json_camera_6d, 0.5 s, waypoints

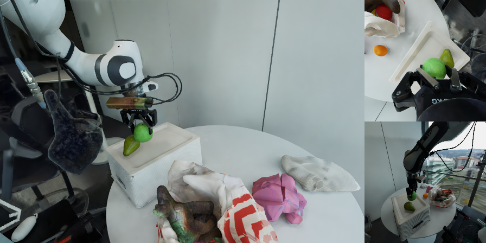R -166 45 738, 6 89 44, -98 -4 21, 73. Camera 596, -8 -90 -43
{"arm": {"position": [-0.166, 0.045, 0.738], "rotation": [-0.202, 0.447, -0.871, -0.977, -0.037, 0.208], "gripper": 0.073}}

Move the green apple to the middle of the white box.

{"arm": {"position": [-0.141, 0.052, 0.803], "rotation": [-0.339, 0.430, -0.837, -0.938, -0.080, 0.339], "gripper": 0.033}}
